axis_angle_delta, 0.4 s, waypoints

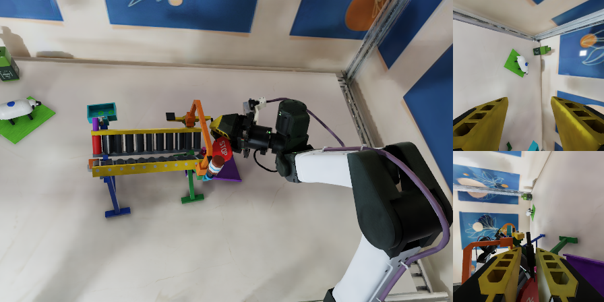R 416 -74 131, 35 92 -17, 1 -19 -98, 20. L 375 391 224, 74 21 -64, 66 -5 75, 61. Camera -1 -2 699, 53 -14 -84, -8 -99 12

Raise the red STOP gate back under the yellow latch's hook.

right position: -0.6 -0.7 -1.7; rotation: -0.72 0.12 0.69 10.7; gripper: 1.7
left position: 0.0 0.0 0.0; rotation: 0.66 -0.60 -0.45 0.1; gripper: 6.2
